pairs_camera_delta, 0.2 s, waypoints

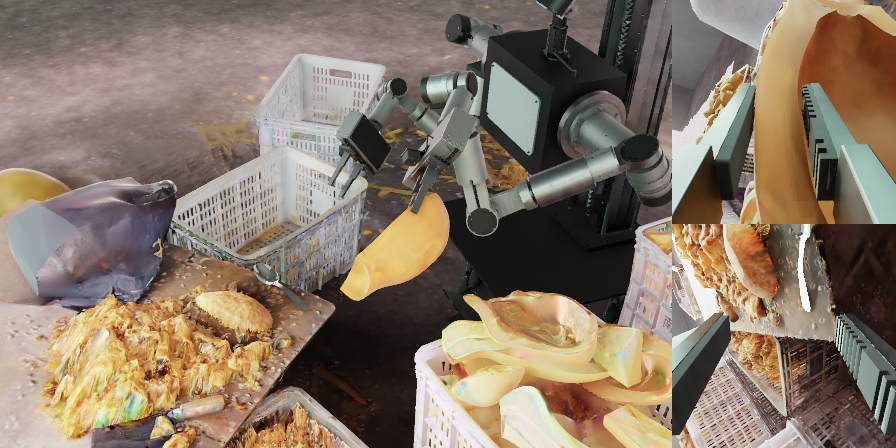R 4 -91 2059, -50 83 -23, 50 50 71, 46. L 126 -23 1377, -38 76 -53, -34 42 84, 20. Camera 1583, 0 -83 -56

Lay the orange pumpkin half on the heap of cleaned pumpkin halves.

R: position x=-1 y=-1 z=-1 rotation rx=-0.1 ry=+0.0 rz=+0.0 grip=-1 | L: position x=+46 y=-3 z=-31 rotation rx=+2.4 ry=-11.5 rz=-1.9 grip=-20
